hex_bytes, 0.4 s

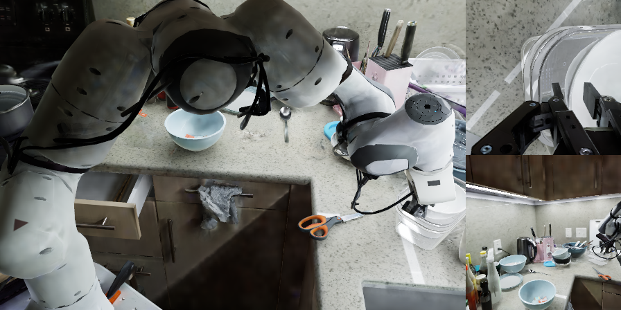R 431 663 690, 32 91 28, 69 -42 59, 26. Camera 766, 0 60 80, 100 0 0

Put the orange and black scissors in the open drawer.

8077FD5AB8038067DFA6A
